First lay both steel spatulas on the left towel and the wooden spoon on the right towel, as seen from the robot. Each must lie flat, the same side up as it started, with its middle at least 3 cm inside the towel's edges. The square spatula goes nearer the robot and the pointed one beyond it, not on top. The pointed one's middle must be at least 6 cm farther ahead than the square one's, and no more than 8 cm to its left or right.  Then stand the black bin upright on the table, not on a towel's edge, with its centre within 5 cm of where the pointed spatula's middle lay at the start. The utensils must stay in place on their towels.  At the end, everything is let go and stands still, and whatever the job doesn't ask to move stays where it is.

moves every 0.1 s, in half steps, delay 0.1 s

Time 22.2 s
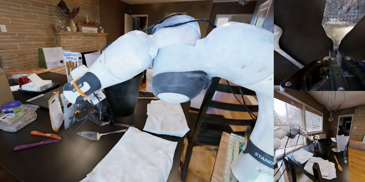C523 R469619409542591504515489598010e524512332

R500504500500500500491
R500504498
R500504498
R500504498
R500504498
R500504498
R500504498
R500504498
R500504498
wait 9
R499490494
R497476490
R496450481500494500491
R495424473500488500491
R501398456500472500491
R515376445498458500491
R535384430498452500491
R551400418498450500491
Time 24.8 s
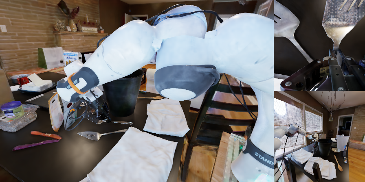C523 R466610403541591509503489599010e525506326

R559426429498458500491
R569448428498460498491
R578460427498460498491
R577464431498462498491
R582464424496460500491
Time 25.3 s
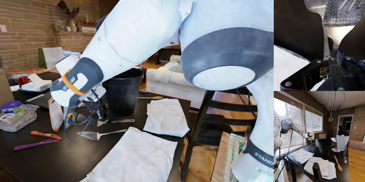C523 R470602389537591520478488597010e532493309

R583464420496458500491
R582464426496460500491
R588466426494458499491
R592468427494458499491
R591470435494460499491
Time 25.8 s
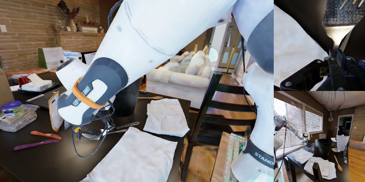C523 R478601375532590529455487589010e542484294

R597474433494458499491
R601478434492458499491
R598480440492460499491
R604484440490460499491
R606488441490460499491
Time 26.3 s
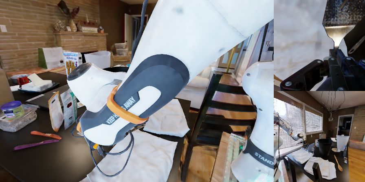C523 R489600363525589537436486576010e556474285

R608490443490462499491
R610498441490462499491
R610506441490460499491
R599510448488464497491
R588522459488468497491
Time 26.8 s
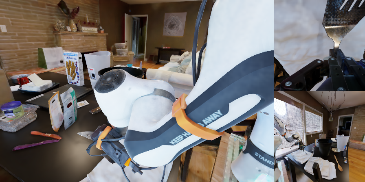C523 R503600352516589542421486560010e570466281

R572530471488472497491
R559530479490476497491
R546532488490482497491
R535530490490488497491
R527526495490492497491
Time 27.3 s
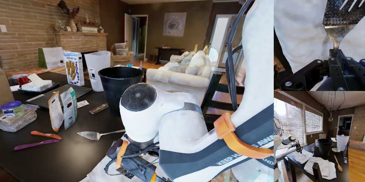C523 R511606347510589543414487549010e575464280

R522522501490494497491
R520516502492496497491
R518514502492496497491
R516514502492496497491
R514514502492496499491
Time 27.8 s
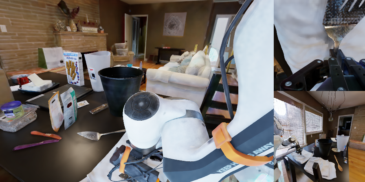C523 R512611347511590543413488547010e572465281

R514508504494498499491
R512502503494498499491
R512498503
R512496503
R512496503
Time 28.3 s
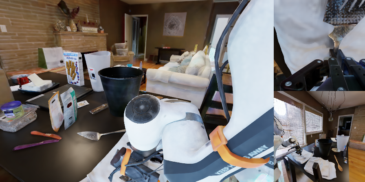C523 R512613347510590542413488547010e570466282

R512496503
R512496503
R512496501
R510496501
R508496497
R504496497
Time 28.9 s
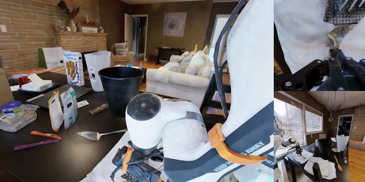C523 R513612348511591541412489547010e570465283

R502496496
R500498496
hold
hold
hold
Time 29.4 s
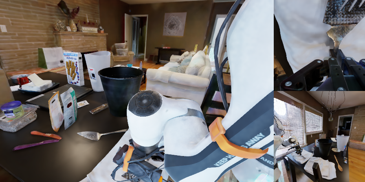C523 R514612347510591539412490547010e571464284

R500498502502500498527
R500498502502500500527
R500498504502500498525
R501500504502500498517
R501500504502500498508
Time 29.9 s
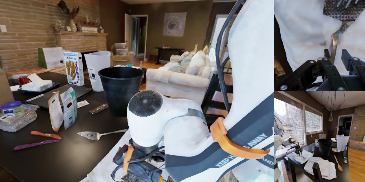C523 R514612347510591539412490547032e571464284

hold
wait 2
R502486502
R502472502
R498448502
R494432501
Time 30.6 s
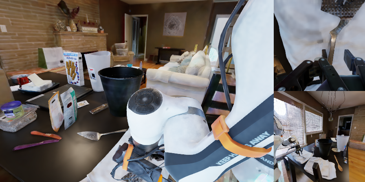C523 R514609348510591541412489547036e573463284

R475428507494508501500
R457430509487516504500
R433454518481524508500
R414472524479530509500
R415488522479528509500
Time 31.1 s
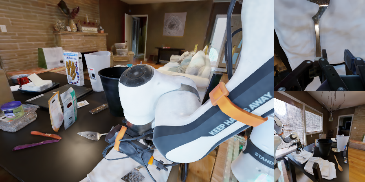C523 R508598352510591539416487553036e578460285

R410500525476532511500
R406508523474534513500
R415510516476532511500
R414510524476530511500
R413512532476530511500
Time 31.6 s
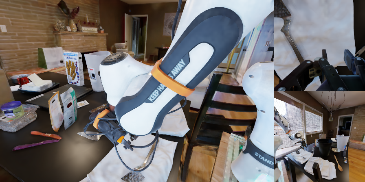C523 R494597360510596527429488569036e566460295

R415514536478530511500
R415518548480528512500
R417522554481528510500
R418528558481528510500
R437524540485520506500
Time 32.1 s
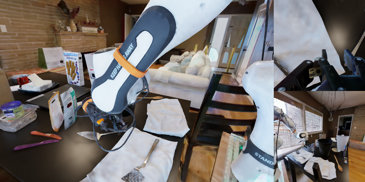C523 R482598369506599515444491583036e555464304

R438526543487518504500
R441528539487518504500
R439528539487518506500
R452526530489514505500
R456524527489512505500
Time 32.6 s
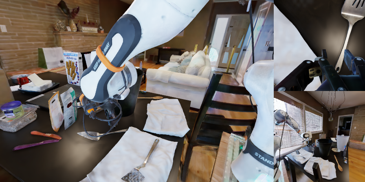C523 R473601379504600508455494589036e547469311

R461524521489510505500
R462522517489510505500
R466522516490510503500
R468520512490508503500
R470520510490508503500
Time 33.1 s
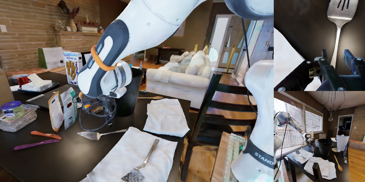C523 R469602384502600505461496592036e543473315

R471520508490508503500
R473520509490508503500
R473520507492508503500
R475518503492506503500
R480516498494504503500
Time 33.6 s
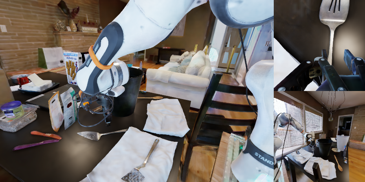C523 R467603387501600503465498594036e541475317

R483516492494502503500
R485516490494502501500
R485514492494502501500
R485514492494502501500
R489512495
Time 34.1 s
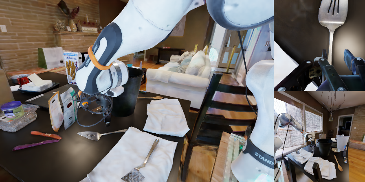C523 R466604387500600502466498594036e540475318

R492510499
R496506500
hold
hold
hold
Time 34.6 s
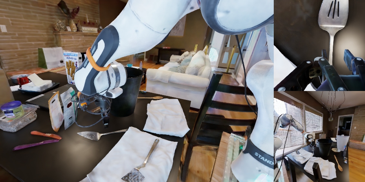C523 R464605387500600500466500594036e539477319

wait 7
R502510500
R502524500
R502540500
R503550504
R501548508
R498544514
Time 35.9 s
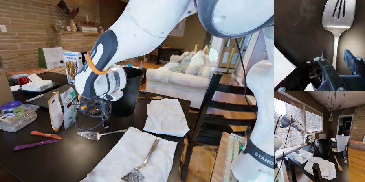C523 R466610385501600498466503594036e538479319

R494536515
R490528515506500503500
R490526515505500505500
R488524515505500505500
R490520513
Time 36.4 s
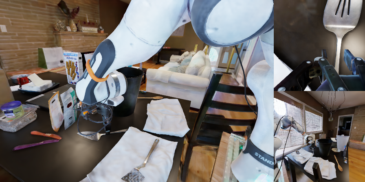C523 R466615385501600498466503594036e536482320

R490516513
R490514513
R490514513
R490514515
R490514515
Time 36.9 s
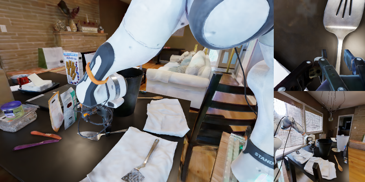C523 R466617385501600498466503594036e535483320

R490514515
R490512513
R490510513
R490508513
R490506513
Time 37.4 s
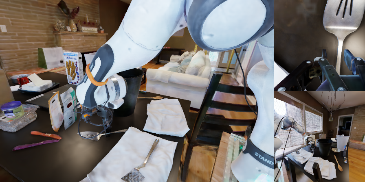C523 R466618386501600498466503594036e535483320

R490506513
R493506511
R495506507
R498502504
hold
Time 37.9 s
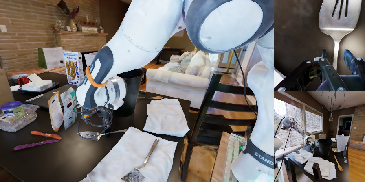C523 R465619387500600500466500594036e534484320

hold
hold
hold
R502498498500500500464
R502498498500500500464
R502498498500500500467
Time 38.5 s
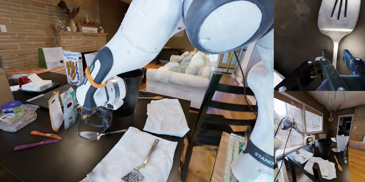C523 R465619387500600500466500594029e534484320

R502498498500500500476
R502498498500500500485
R502498498500500500490
R502498498498500500490
R502486498498500500490
R502472498
R502448498498494500490
R504424497498488498490
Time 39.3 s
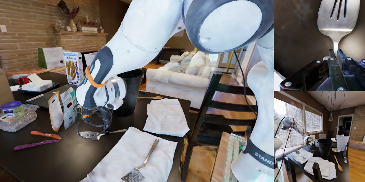C523 R465618388499600500466500594011e534483320

R516406486498474498490
R532396472499462496490
R559410451497454494490
R579426433497450494490
R574452441495464493490
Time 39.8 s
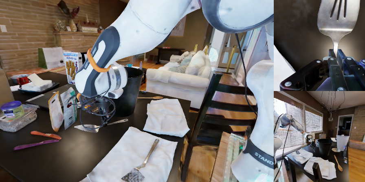C523 R464605386497600502449497586011e540476319

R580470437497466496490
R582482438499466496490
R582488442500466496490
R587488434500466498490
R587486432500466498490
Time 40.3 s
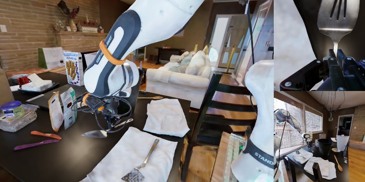C523 R475602375499600499432500573011e549466316

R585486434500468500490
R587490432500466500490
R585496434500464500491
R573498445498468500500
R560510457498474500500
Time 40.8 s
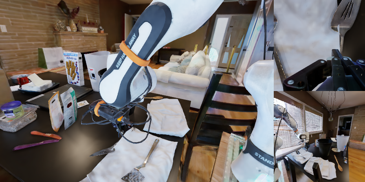C523 R487603364500600500418500558001e558459315

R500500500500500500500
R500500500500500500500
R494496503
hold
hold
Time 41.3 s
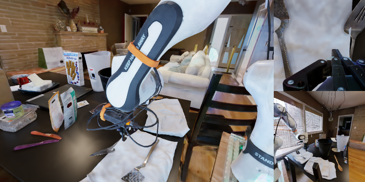C523 R490604361499600500415500553001e561457316

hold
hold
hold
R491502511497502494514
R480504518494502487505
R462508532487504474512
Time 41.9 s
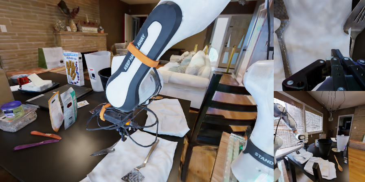C523 R489604361500600499415500553007e559458316

R446514544482504464500
R437524555481502455517
R436532559484502454510
R452536546489500462508
R474548529489498462500
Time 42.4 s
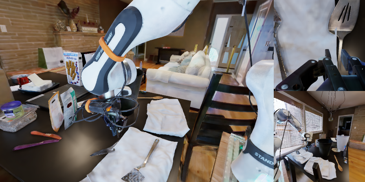C523 R481603367517597485419522554025e548467320

R493552511489498462500
R498544502492500467500
R502538500495500475500
R504532499498500482500
R507526495500500486500
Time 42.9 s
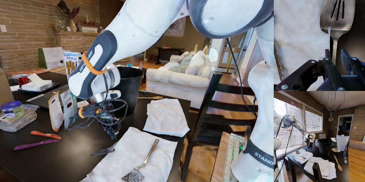C523 R479611370532592478424539552025e537480324

R507518495501500490500
R507514493501500492500
R509514493501500492500
R509516493501502494500
R511520493501502494500
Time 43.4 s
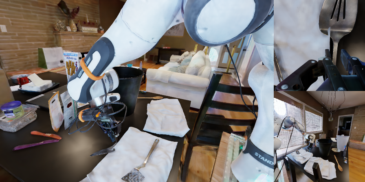C523 R480614369534591478424541551025e535482325

R509516495501502494500
R507514495
R504510497
R502508496
R502508496
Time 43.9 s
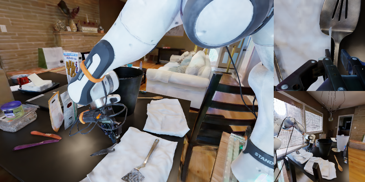C523 R481615369535591478425541551025e534483324

R502506496
R500504496
hold
hold
hold
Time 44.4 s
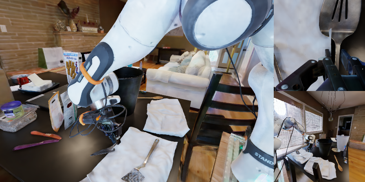C523 R481616369536591478426542552025e534484324

hold
hold
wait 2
R498504504495490507500
R493508507490480515500
R493508507490482515500
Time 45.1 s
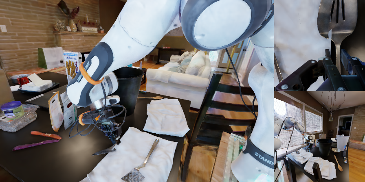C523 R481616368536590478425542551025e534484324

R493510505492486515494
R496510501495492511494
R496510498497494512500
R497512496497496510500
R499510496497496510500
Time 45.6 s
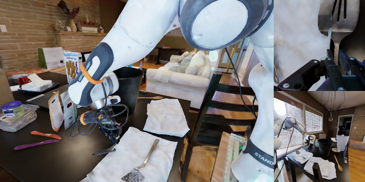C523 R480617369535591477422542546019e534484325

R500510498497496510500
R500510500497496510500
R500508500497496510500
R500508500497496508500
R502506498497498506500
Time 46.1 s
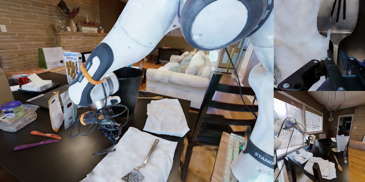C523 R480618369534591477420541545019e534484326

R502502496
R502500496
R502500496
R502500496500500502482
R502500496500500502482
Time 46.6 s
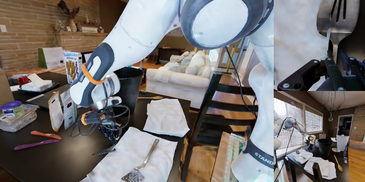C523 R480618369533592477419540544017e534484326

R502500496500500500484
R500498498500500500489
R500498498500500500489
R500498498500500500489
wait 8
R498484502
R496470501
R494444503505500507490
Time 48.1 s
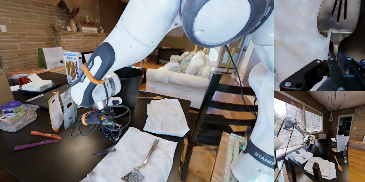C523 R480618369532592477419539544011e535482325

R493422507512500514490
R515412496521500525490
R537412480528498534490
R568436458528498532490
R588458440525498529490
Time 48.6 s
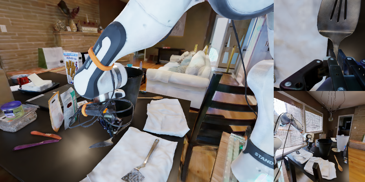C523 R478607369518597486414522546011e543472321

R588476442519500523490
R576496455516502518490
R558504471514502516490
R540508483512504514490
R519502494509504511490
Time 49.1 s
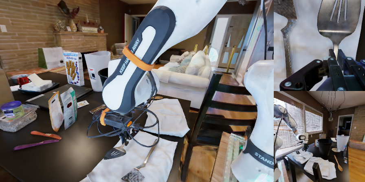C523 R492607358505600497411506546011e558459316

R500506498505506509490
R488508502503506506490
R481510506501506506490
R481512510
R480512516
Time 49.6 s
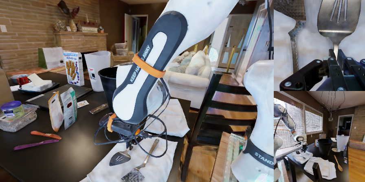C523 R496610355501600499412502547011e560457315

R481516520
R481518522
R479520522
R479516522
R477510521
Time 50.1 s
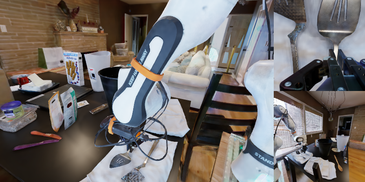C523 R497612355501600498412502548011e558458316

R475504521
R473502519
R473502519
R473502519
R476502517
